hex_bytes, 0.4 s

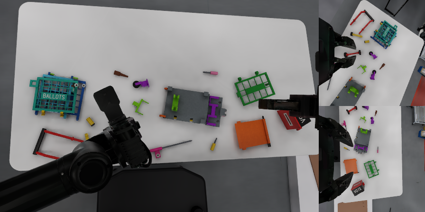R 451 609 119, 0 97 22, 100 -1 2, 96. L -3 733 54, -12 97 22, 88 0 47, 28. Camera 843, 17 97 16, 98 -18 0

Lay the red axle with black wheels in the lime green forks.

80080080080080080000070483191D85F8166A9B75
